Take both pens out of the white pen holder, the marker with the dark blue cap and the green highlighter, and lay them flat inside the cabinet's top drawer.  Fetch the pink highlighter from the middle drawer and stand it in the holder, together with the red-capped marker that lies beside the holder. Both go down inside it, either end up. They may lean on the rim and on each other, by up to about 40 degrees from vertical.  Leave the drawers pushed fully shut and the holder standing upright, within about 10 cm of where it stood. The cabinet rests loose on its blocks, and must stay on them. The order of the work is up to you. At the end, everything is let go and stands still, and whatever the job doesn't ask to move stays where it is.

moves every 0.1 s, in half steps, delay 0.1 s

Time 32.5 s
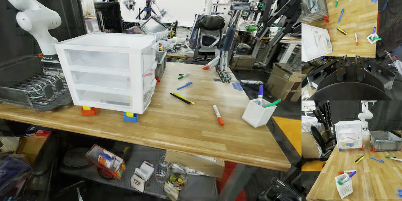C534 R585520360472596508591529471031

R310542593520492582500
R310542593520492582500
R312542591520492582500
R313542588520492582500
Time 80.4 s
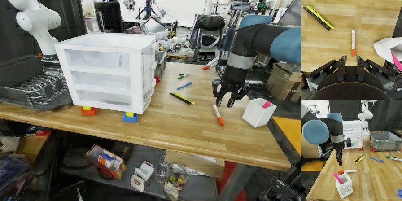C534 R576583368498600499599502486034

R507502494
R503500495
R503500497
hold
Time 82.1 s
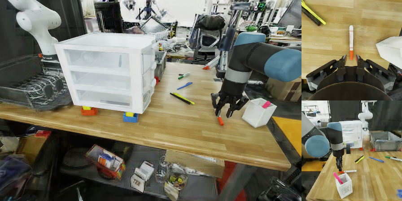C534 R578596367500600500599500486034

R500544498
R500530498
R500518500500500500466
R500510500500500500466
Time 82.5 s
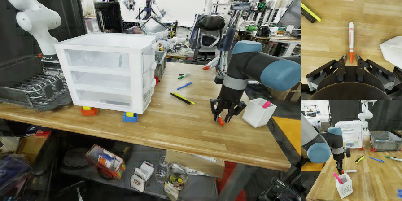C534 R578602367500600500599500486034

R500506500500500500466
R500504500
R500502500500500500481
R500502498500500500486
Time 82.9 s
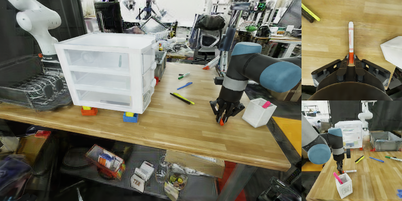C534 R578602367500600500599500486015

R500502498500500500486
R500502498500500500486
R500486498
R500470498
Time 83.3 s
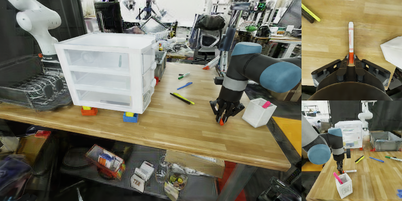C534 R578602367500600500599500486015

R507440496492502502490
R513412495484502504490
R533384492461506509490
R551362490442508514490
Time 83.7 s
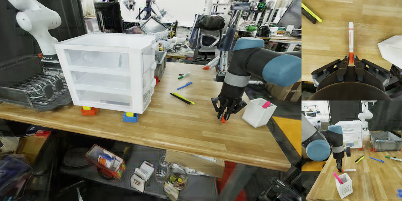C534 R578597366500600497599500486015

R570344485421512521490
R582328482407514524490
R590316480399516526490
R594308479395518527490
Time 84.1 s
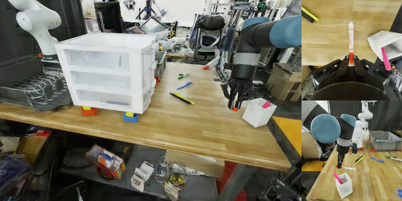C534 R586582365492594468598502482015

R596306481392518528490
R598306480390518529490
R605334483390518529490
R610360486392518528490
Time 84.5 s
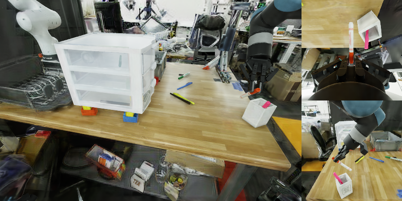C534 R596563363481574436597502475015

R607404493401516526490
R602440496409514524490
R581482503432510518490
R559512506454508513490
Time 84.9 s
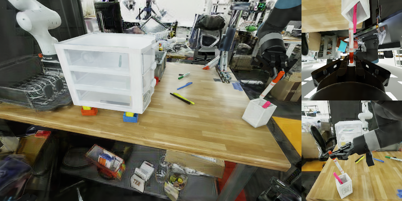C534 R610548361468533411594500466015

R536520506473504509490
R520516506487502505490
R511508503494500501490
R505502503
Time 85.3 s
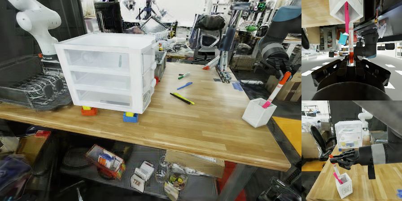C534 R615550361465518408593499464015

hold
R502496501
R502496500
R502496500
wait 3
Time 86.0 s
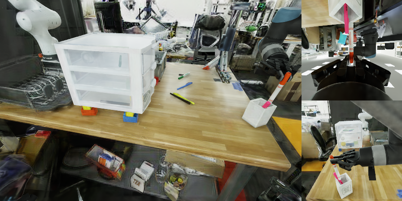C534 R616550362465517408593498464015

R493504504495500495490
R486510510491502488490
R488532511491502488490
R493552512492500492490
R499582515495500495490
R506604515
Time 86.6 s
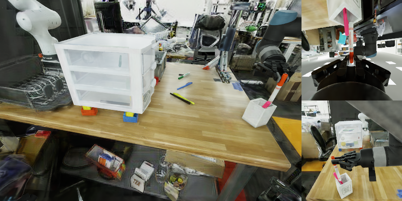C534 R615553363466516407593493464015

R510612514
R512610514
R511596510
R508580508
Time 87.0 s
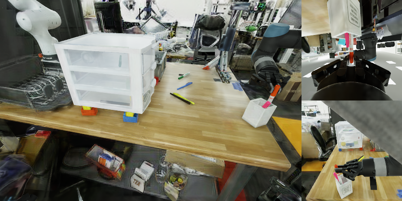C534 R616565364466515407593492464015

R505556505
R503538503
R502522501500500500520
R500514502500500500520
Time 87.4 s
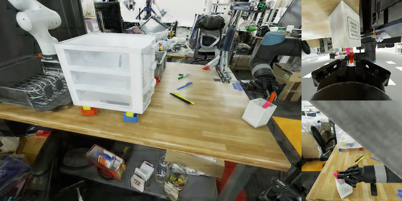C534 R617572365466515407593492464015

R500508502500500500520
R500506500500500500520
R500506500500500500510
hold
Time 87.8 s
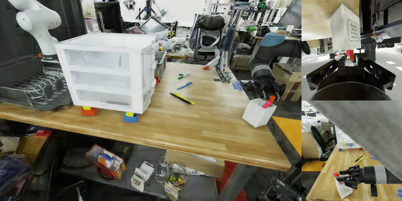C534 R617573365466515407593492464034

hold
hold
hold
hold
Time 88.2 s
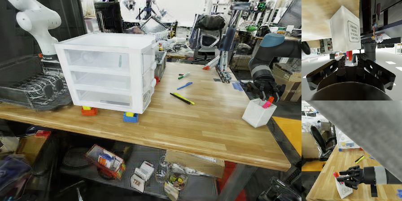C534 R617574366466515407593492464034

R507492521
R516486541
R525468570500500500526
R534454591500500500526
R541428611500500500526
R547408627500500500526
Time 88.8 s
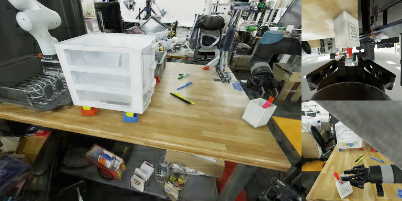C534 R619571373466515407593492464042

R543408617500500500511
R539414604
R528438572
R517460545
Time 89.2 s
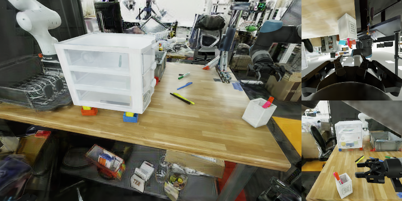C534 R625561387466515407593492464060

R510478524
R505488511
R501494504
hold
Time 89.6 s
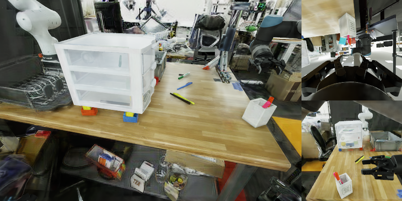C534 R626557391466515407593492464060

hold
R499504496
R499504496
R499504496
